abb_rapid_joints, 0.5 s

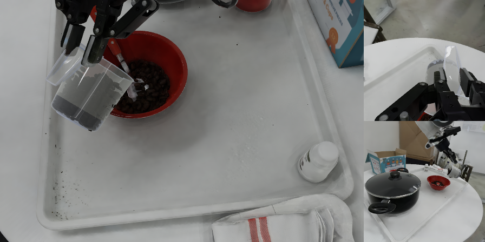R joints -36 51 48 -99 -68 83 -22, 539 -121 198, -37 -65 -66, -87 49 0, 25. Camera 665 -385 551, -1 45 -89, 100 4 1
MoveAbsJ [-35.5,50.7,48.0,-99.0,-68.1,83.3,-21.6], vmax, fine, tool0;
g_MoveTo 25.1;

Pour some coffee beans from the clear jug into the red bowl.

MoveAbsJ [-12.4,66.2,36.3,-74.4,-71.7,64.3,-23.5], vmax, fine, tool0;
g_MoveTo 0.0;
